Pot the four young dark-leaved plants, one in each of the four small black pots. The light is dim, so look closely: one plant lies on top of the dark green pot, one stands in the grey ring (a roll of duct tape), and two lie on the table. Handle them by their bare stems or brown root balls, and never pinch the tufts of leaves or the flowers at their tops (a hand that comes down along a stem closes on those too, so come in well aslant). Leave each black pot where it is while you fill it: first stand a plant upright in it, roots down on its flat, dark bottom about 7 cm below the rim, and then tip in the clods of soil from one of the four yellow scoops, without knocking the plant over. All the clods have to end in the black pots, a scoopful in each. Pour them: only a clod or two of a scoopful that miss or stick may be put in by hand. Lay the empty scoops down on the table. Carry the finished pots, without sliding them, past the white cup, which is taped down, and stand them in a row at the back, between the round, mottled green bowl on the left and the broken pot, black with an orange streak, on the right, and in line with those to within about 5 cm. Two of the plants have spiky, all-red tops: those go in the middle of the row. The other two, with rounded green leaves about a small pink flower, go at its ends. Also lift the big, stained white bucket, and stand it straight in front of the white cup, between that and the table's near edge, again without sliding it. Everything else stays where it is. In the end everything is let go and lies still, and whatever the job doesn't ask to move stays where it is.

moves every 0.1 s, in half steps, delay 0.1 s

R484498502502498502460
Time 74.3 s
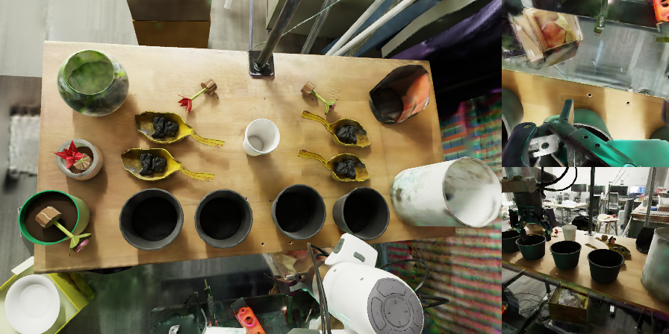C575 R567671220508600495403507476085e557566110

R468496505503496505460
R445492509506492509460
R428490510509492512460
R415486513511490514466
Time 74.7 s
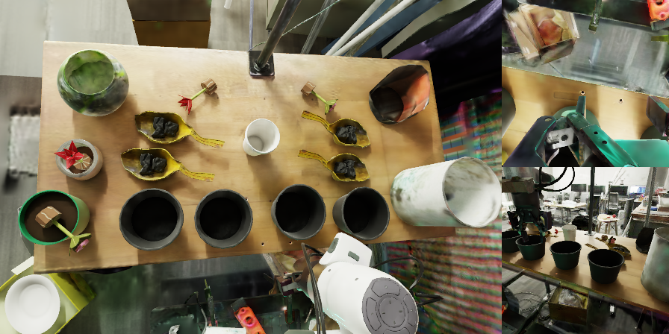C575 R562671221506600496404504474057e558566110

R407484513514488515476
R403482514514488517486
R402484512514488517500
R402484512514488517500
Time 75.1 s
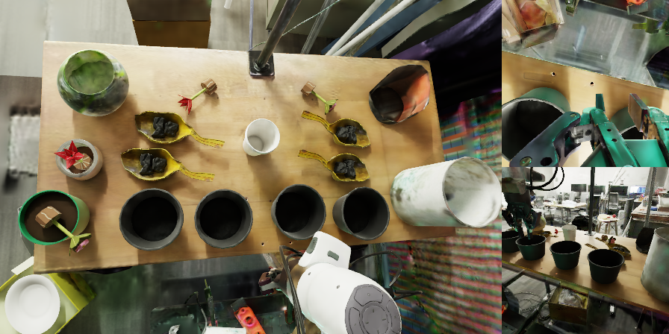C575 R549669223498600500405498468028e561567109

R402484512516486517500
R402484512516486517500
R402484510514486517500
R404484510514486517500
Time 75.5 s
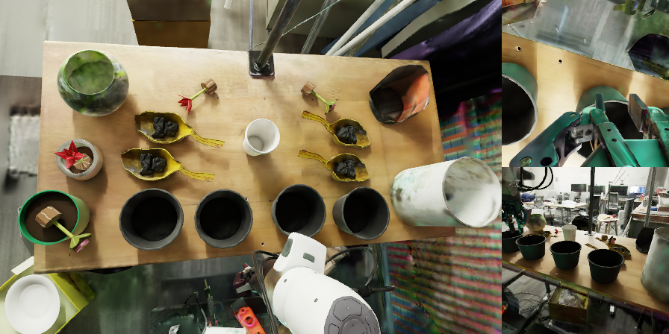C575 R534667226489599506408493462028e565567109

R404484512514486517500
R404486512514486517500
R405488514514486517500
R403490516512486518500
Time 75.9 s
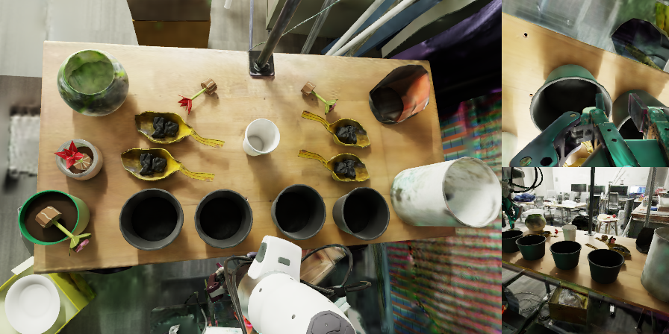C575 R519665227480597511411487455028e568567110

R403490516512484516500
R404490518512484516500
R402490520512484516500
R401486523512486516500
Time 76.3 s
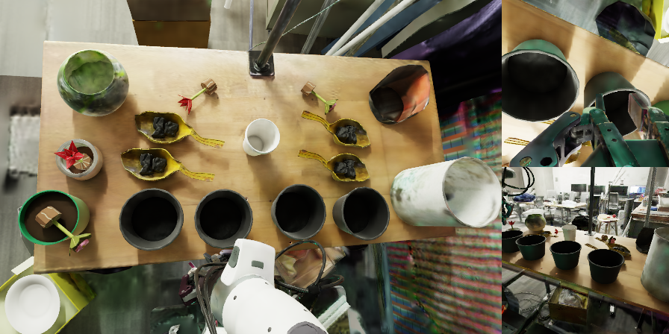C575 R505663228471594516416483448028e570566114

R399486525512486516500
R397484526512486516500
R397484526512484516500
R397484526512484516500
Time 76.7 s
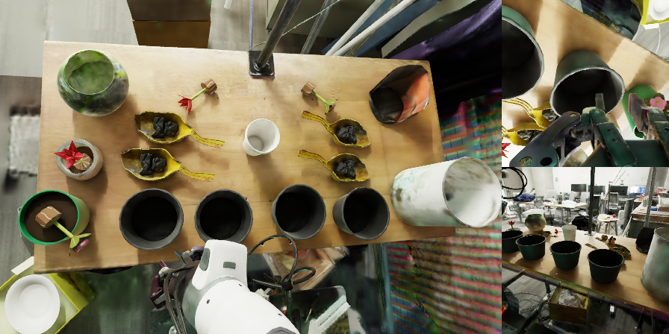C575 R490662230462591519421479442028e570564121

R398486527512484516500
R398486529512484516500
R398486531512486516500
R400486531512486516500
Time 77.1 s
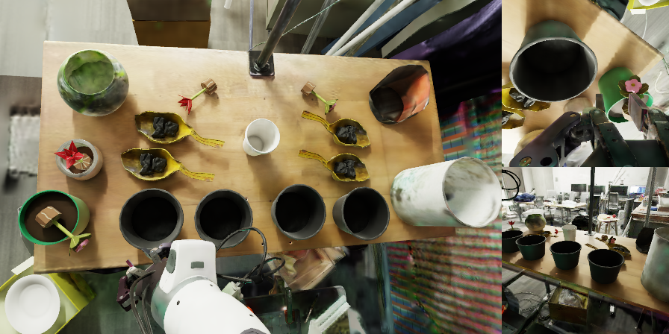C575 R475659231453586521428476435028e568562129

R401486533512486516500
R429490529509490512500
R435498529509490510500
R441502530508492508500
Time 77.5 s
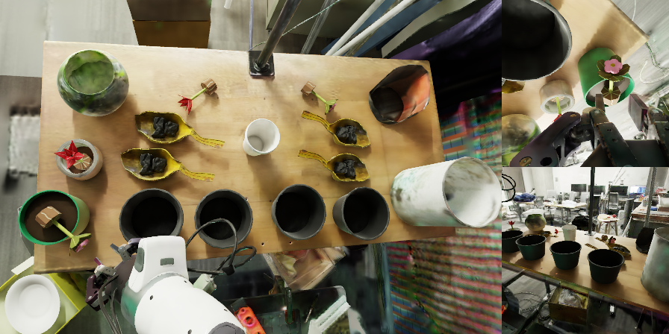C575 R462658233446581522433474430028e563560137

R441504528508492508500
R454502525505494505500
R463508525505496503500
R471510525
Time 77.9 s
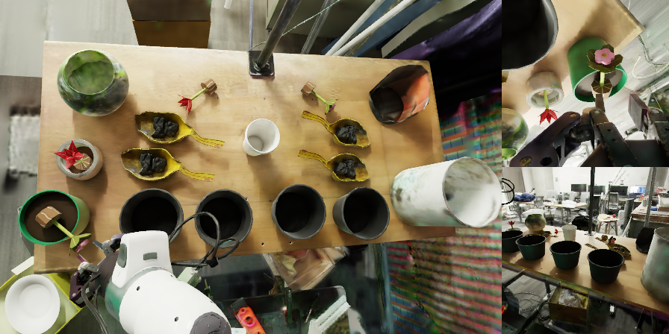C575 R455659235442579521437473427028e559560142

R473512525
R476512522
R478512521
R478510521
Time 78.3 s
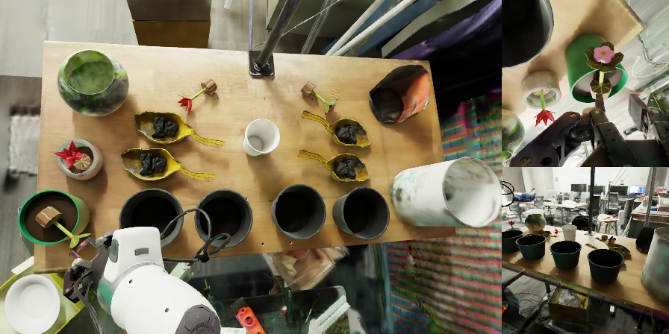C575 R452661236442579521437473427028e556560145

R480508521505498503500
R480508521
R484504520
R490500519
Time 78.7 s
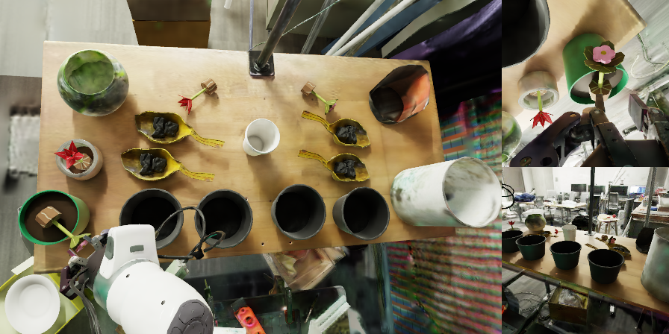C575 R450664236441578521438473427028e553560147

R491496516
R495494513
R495494513
R495494513
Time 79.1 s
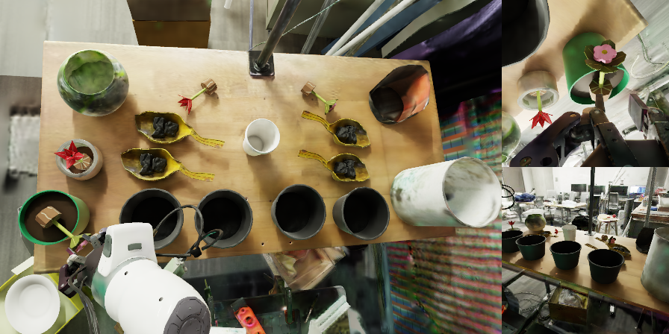C575 R449664237441578521438473426028e552560148

R496496511
R498498509
R499500504
hold
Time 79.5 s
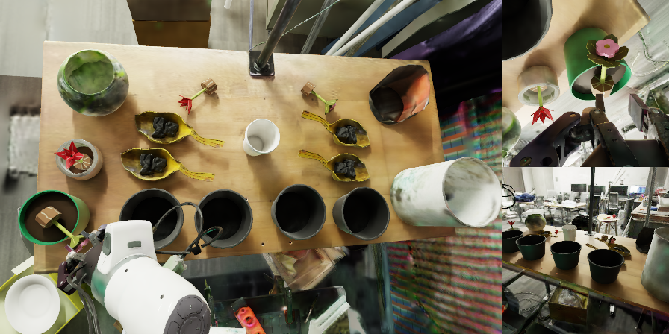C575 R449663239441577522438474426028e551560149

hold
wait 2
R492510502
R485520506
R470538513
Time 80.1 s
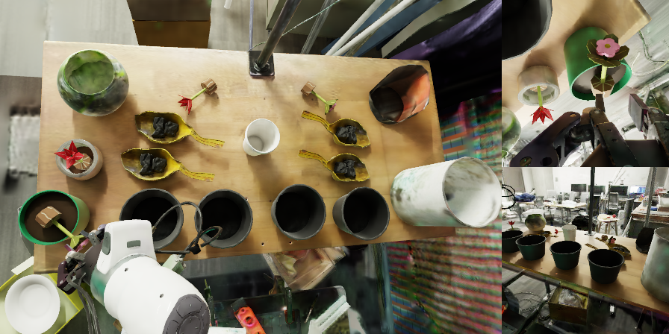C575 R448664239441577522438474426028e550560149

R459554520
R450566526
R445572529502498498500
R457554526
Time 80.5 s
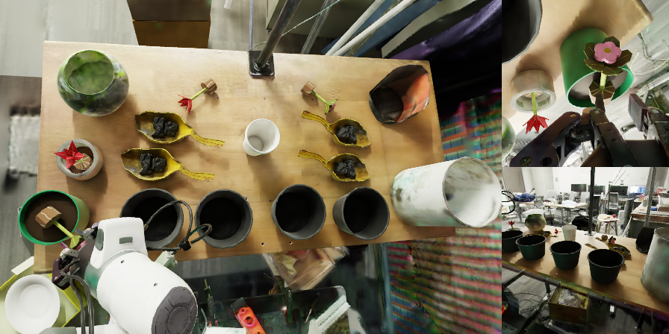C575 R443670240440577522439473426028e543562153

R459548528
R463540525
R466532520
R469530515
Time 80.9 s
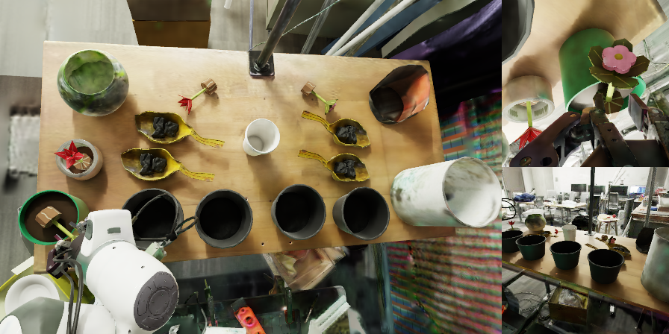C575 R438678243441577522439474425028e533565158

R470526511
R473524508
R477518505
R481516506
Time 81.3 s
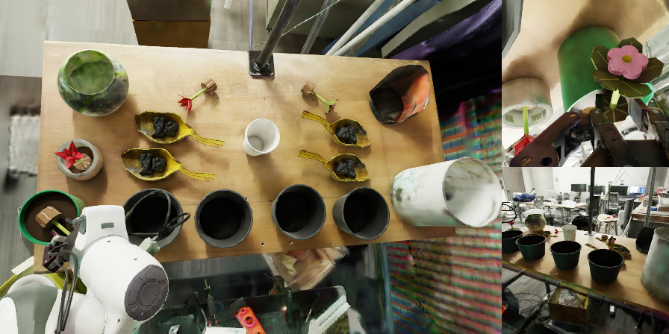C575 R435682245441578522439474425028e528567160

R483514506
R483514506
R482514504
R486510503
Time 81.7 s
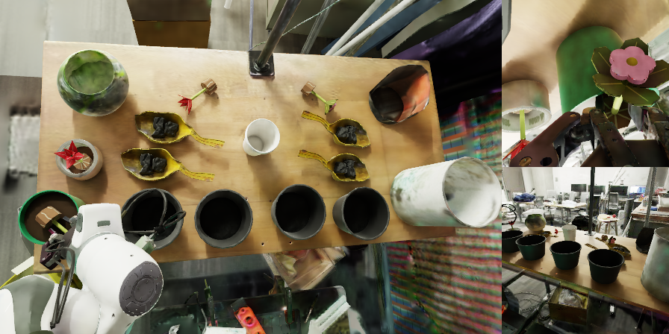C575 R433685245441578522439474425028e525568162

R490506502
R494502501
R496498501
hold
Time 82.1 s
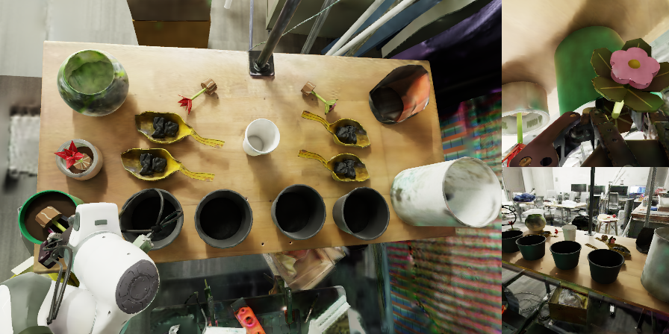C575 R431686246441578522439474425028e523569162

hold
hold
hold
hold
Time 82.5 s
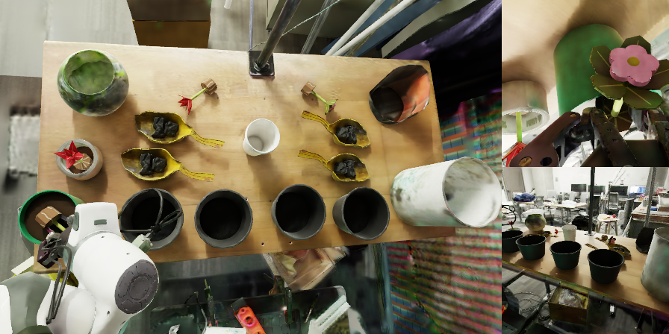C575 R431686246441577522439474425028e523569163

hold
hold
R500500498500498500472
R500500498500498500472
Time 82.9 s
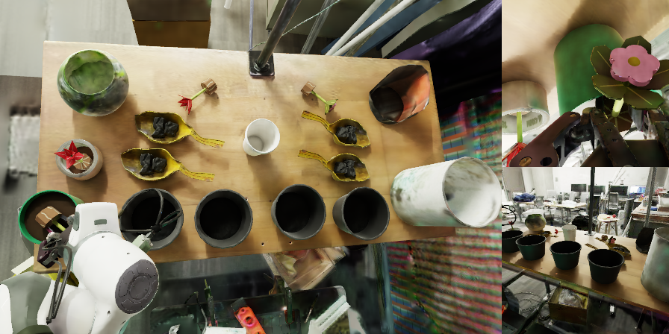C575 R431686246441577522439474425026e523569163

R500500498500498500476
R500500498500500500486
R500500498500500500492
R500500498500500500492
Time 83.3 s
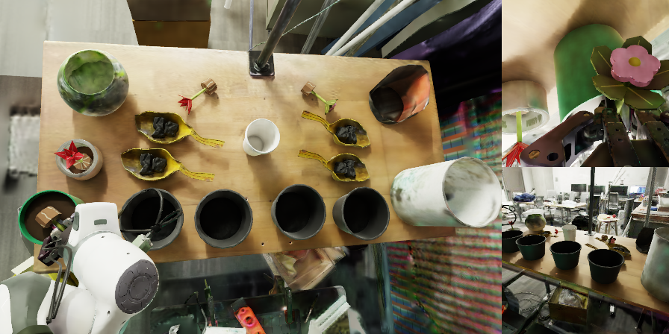C575 R431686246441577522439474425008e524569163

R500500498500500500492
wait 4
R500484498
R500468498
R506442501496502499492
R513418501489506498492
R535426500476516495492
R554444496464524494492
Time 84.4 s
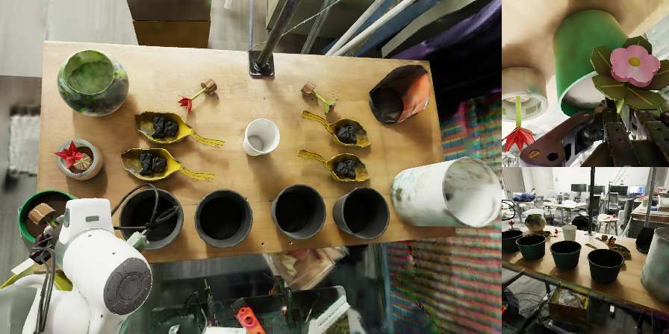C575 R430679248442578522438475426008e526568162

R570468492453530492492
R574484493451532491492
R574492493449532491492
R570494494448532489492
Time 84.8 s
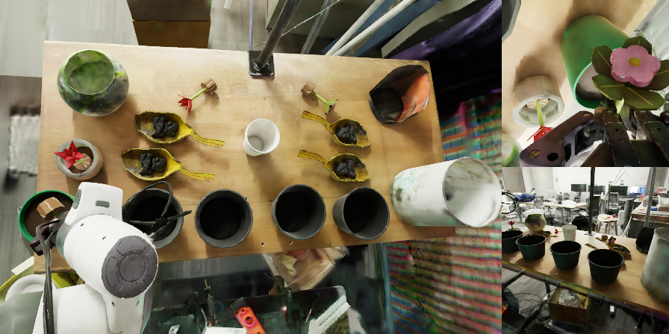C575 R437673249447583514428464441008e533565160

R569494497450534489492
R566490503450534489492
R563488506450534489492
R563486508450534487492
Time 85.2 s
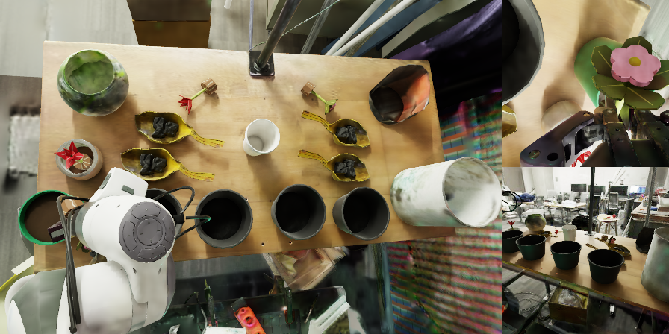C575 R446673250451587502419455462008e536564161

R564486510450534487492
R562488510450534487492
R562492512451532484492
R563496514451532482492
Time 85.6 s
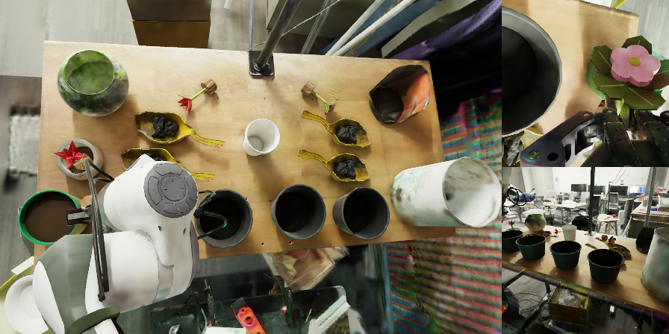C575 R454670250453588488413452486008e538565163

R561500517451532482492
R562500519450534481492
R562500519448534481492
R560498519448534481492
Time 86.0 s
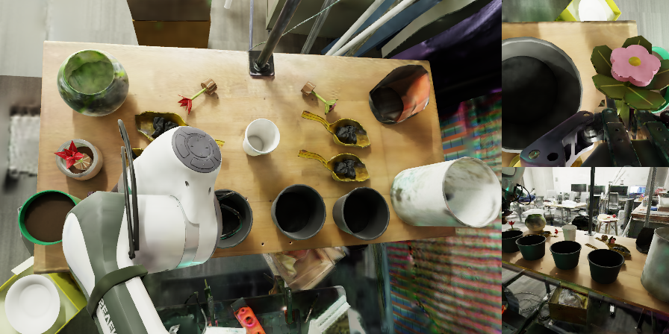C575 R462669252455586475411456510008e537566167

R558496520449534483492
R555496518449534483492
R553494519449534485492
R553494519447534485492
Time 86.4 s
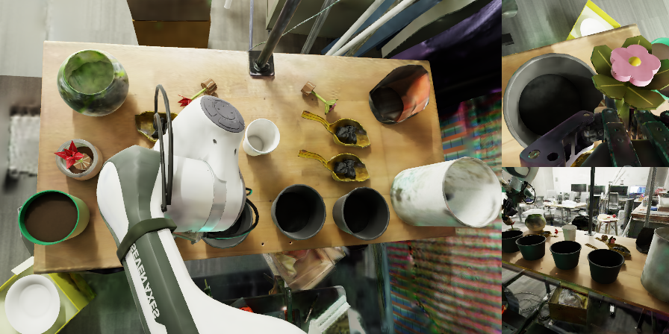C575 R471668254455581463412466533008e536569173

R553492519449534485492
R551492517451532484492
R540494513460524487492
R533494511464520488492
